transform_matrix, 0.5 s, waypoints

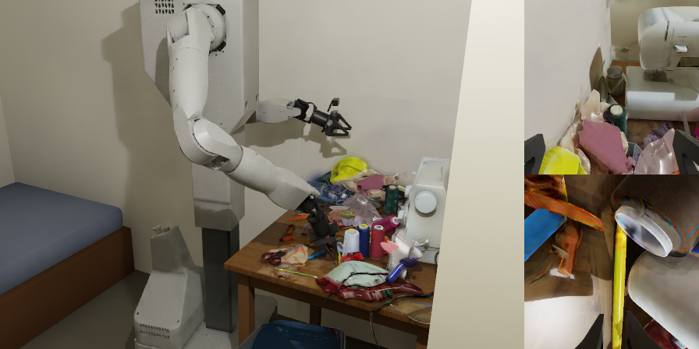R 504 -234 36, 43 11 -89, 87 20 45, 15. L 454 259 329, 94 3 -35, 2 -100 -2, 90. Base. Camera 745 -1813 894, -28 90 -34, 95 30 0
right matrix: -0.227 0.872 0.434 0.504 0.974 0.197 0.113 -0.234 0.013 0.448 -0.894 0.036; gripper: 0.015
left matrix: 0.350 0.018 0.937 0.454 -0.016 -1.000 0.025 0.259 0.937 -0.023 -0.350 0.329; gripper: 0.090
base: 0.000 0.000 0.000

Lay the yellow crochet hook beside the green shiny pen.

right matrix: -0.213 0.872 0.441 0.513 0.977 0.187 0.103 -0.237 0.007 0.453 -0.892 0.031; gripper: 0.016
left matrix: 0.350 0.018 0.936 0.454 -0.016 -1.000 0.025 0.259 0.937 -0.023 -0.350 0.328; gripper: 0.089
